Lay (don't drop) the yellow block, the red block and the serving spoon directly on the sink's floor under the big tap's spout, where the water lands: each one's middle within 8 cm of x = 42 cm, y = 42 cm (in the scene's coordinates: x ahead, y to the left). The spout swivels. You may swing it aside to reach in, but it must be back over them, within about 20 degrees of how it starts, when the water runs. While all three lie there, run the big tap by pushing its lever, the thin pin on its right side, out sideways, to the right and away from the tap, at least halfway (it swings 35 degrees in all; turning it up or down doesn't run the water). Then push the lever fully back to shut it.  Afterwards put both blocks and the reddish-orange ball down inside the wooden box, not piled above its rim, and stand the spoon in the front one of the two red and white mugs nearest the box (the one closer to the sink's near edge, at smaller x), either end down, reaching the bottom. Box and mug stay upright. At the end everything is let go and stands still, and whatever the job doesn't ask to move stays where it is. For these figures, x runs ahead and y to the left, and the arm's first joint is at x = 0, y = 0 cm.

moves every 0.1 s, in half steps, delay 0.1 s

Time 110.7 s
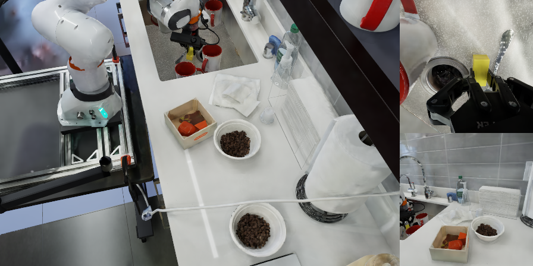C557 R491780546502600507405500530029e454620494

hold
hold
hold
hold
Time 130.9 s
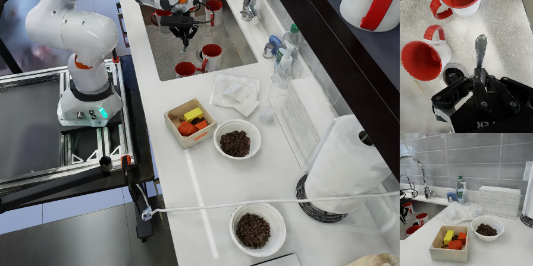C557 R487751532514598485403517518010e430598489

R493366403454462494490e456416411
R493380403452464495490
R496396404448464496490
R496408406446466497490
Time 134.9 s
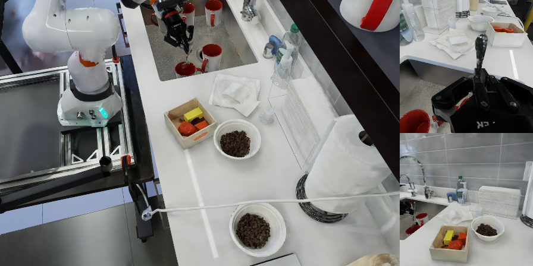C557 R492726486547541422415498448010e416598492

R507590502
R507588502e519570551
R507584502e521568546
R509568501
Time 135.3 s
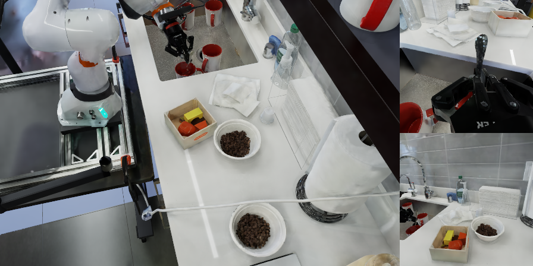C557 R491739486547540421415498448010e417607499

R509552503
R509536503
R506528504
R503518503
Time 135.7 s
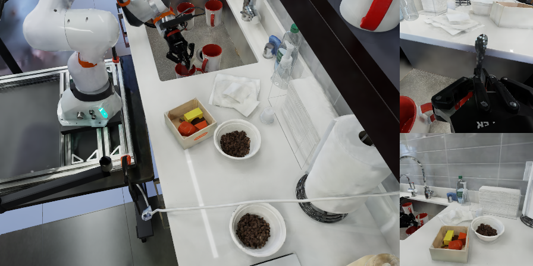C557 R492746486547539421415498448010e419612502

R503510501
R503504501
hold
hold
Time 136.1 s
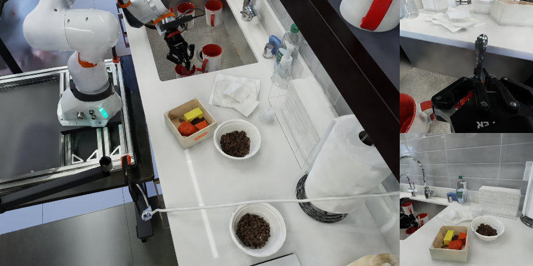C557 R492747487548539421415498448010e419614503

hold
hold
hold
hold
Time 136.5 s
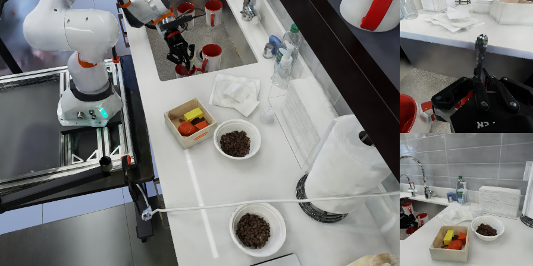C557 R492747487547539421414500448010e419614503

hold
hold
hold
hold
R502498499500500500524
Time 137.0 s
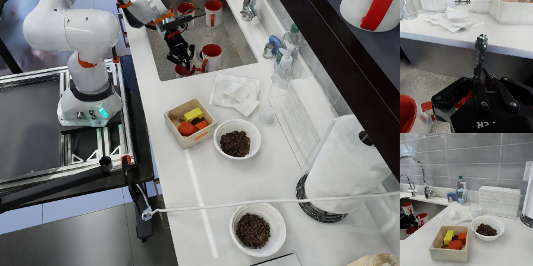C557 R492747487547539421414500449010e420614503

R502498499500500500524
R502498499500500500524
R502498499500500500515
R500498500500500500506
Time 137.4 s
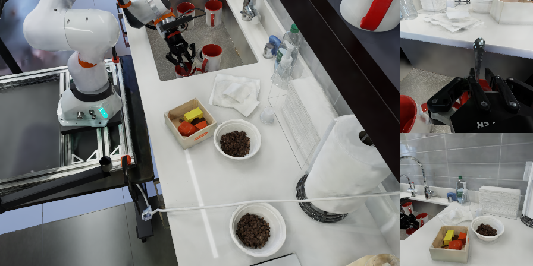C557 R492747487547539421414500449035e420614503

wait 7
R493490511
R487480523
R477462537
R468446549
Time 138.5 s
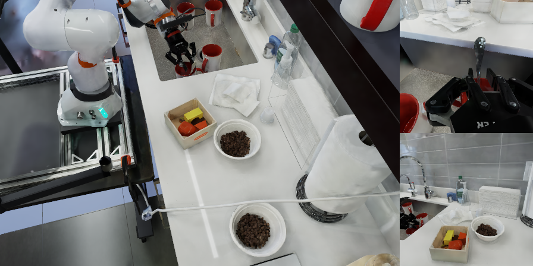C557 R492746489548539421414501448034e419613503

R460422551498500501519
R458404550499502503519
R458390544499502504536
R458384537500502506527
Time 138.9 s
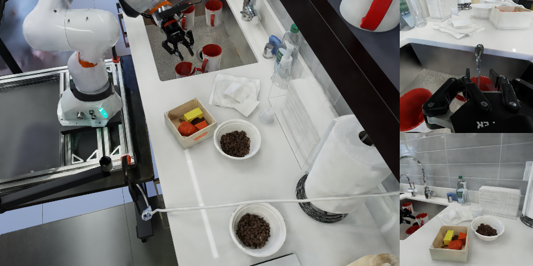C557 R489735498549538422415503448054e417608499

R463394527498502507530
R466406520498502507521
R472432509498502507517e496456463
R475452502498502507508e499468471
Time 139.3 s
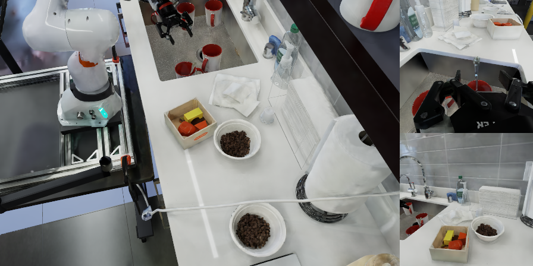C557 R486721503549539422415503448084e416600494

R480472496498502507500
R485486492496502508500
R486492490496500508500
R486494490496500508500
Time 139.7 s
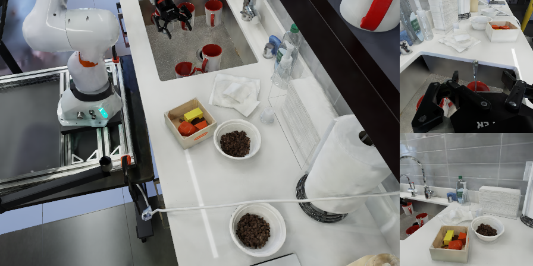C557 R485719504549539422414503448088e416598492

R486494490496500506500
R488494489496500506500
R489496491
R491496492
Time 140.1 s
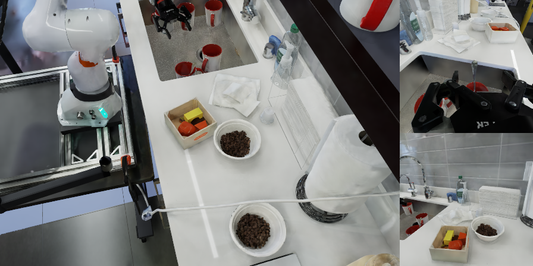C557 R484718503549538421415501448088e415597492

R492498496
R493498498
R496500499
hold
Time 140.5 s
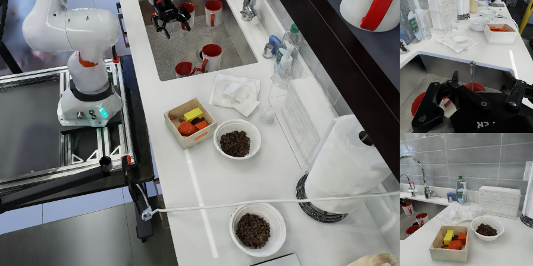C557 R483718502548539421414500448088e415597491

hold
hold
hold
hold
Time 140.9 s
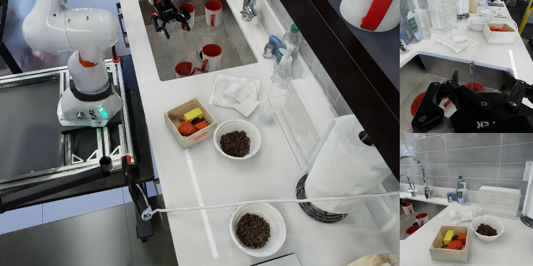C557 R483718502547539421414500448088e415597491

hold
hold
hold
hold
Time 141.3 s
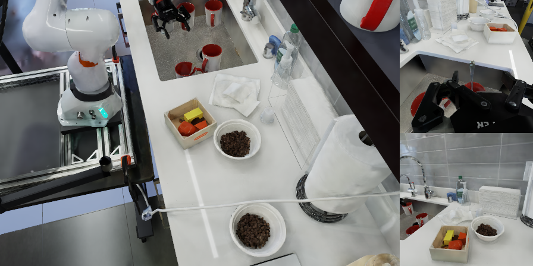C557 R483718502547539421414500448088e415597491

hold
hold
hold
hold
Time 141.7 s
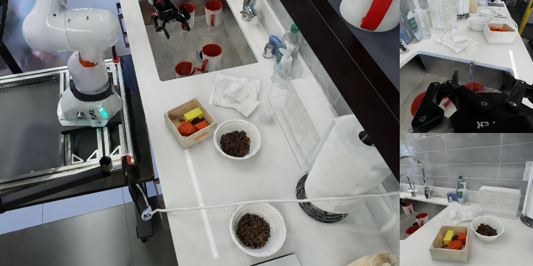C557 R483718502548539421414500448088e415597491

done
